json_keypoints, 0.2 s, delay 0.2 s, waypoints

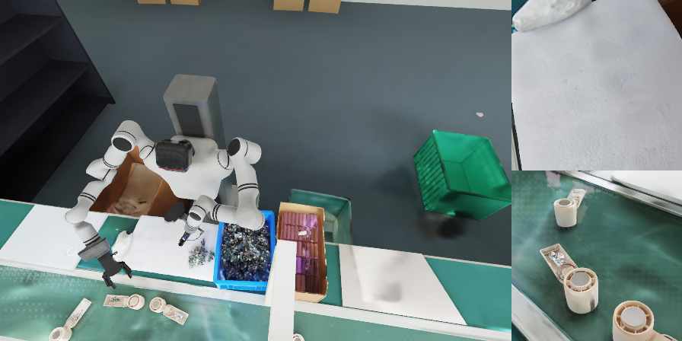R 429 -236 113, 51 51 -69, 70 -71 0, 61. L 214 -23 114, 3 -38 -92, -94 31 -16, 61. Camera 567 354 1197, -58 -8 -81, -14 99 0
{"right": {"points": [367.3, -297.2, 196.3, 400.1, -207.6, 113.1, 457.0, -265.1, 112.9]}, "left": {"points": [210.5, 22.4, 225.4, 176.6, -10.4, 107.9, 252.3, -35.8, 121.0]}}

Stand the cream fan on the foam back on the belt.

{"done": true}
